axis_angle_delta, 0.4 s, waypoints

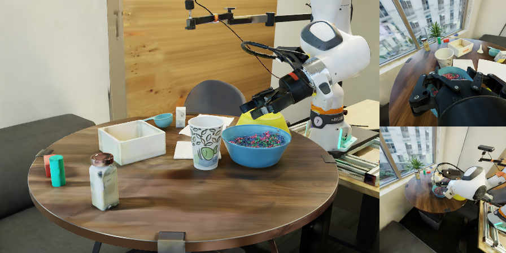R 629 147 125, 79 -43 -42, -53 -84 -13, 88. Camera 1388 808 431, -62 -71 -32, -75 66 0

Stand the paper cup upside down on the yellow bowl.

position: 2.7 -0.2 -2.0; rotation: -0.46 0.64 0.62 6.9
